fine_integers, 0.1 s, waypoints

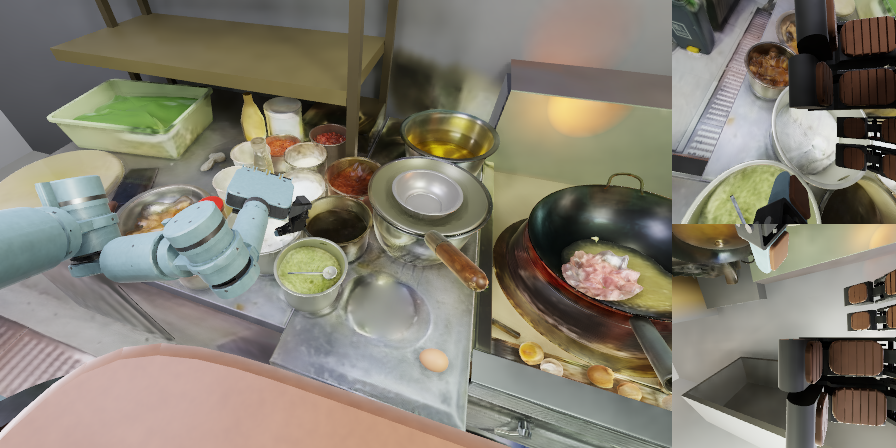R 263 -658 460, 63 -77 6, -58 -53 -62, 75, tips -75 -64 115, -93 -149 119, -71 -165 115, -14 -81 60, 6 -92 53. L 462 283 188, -18 17 -97, 78 63 -3, 45, tips -73 76 106, -78 130 113, -56 144 113, -12 82 61, 8 91 52. Base. Head 18 46. Camera 57 17 671, 66 21 -72, 31 -95 0
26328,-65776,45963,14598,-14353,21673,7529,-7544,-6362,11526,-9251,-14904,11884,-7070,-16454,11539,-1397,-8060,6003,558,-9173,5301,46223,28254,18783,-12611,-26135,-1156,4507,-7303,7572,10641,-7811,12967,11316,-5604,14354,11251,-1213,8243,6088,831,9134,5189,0,0,0,3123,8026

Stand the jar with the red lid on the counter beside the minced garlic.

26304,-65812,46012,14589,-14359,21683,7888,-7539,-6403,11501,-9202,-14811,11888,-7037,-16387,11547,-1396,-7997,5844,558,-9166,5282,47813,33989,19494,-10789,-28123,-957,6549,-7400,7180,10945,-8327,14155,11510,-6095,15573,11353,-1213,8247,6098,832,9166,5282,0,0,1,3076,8026
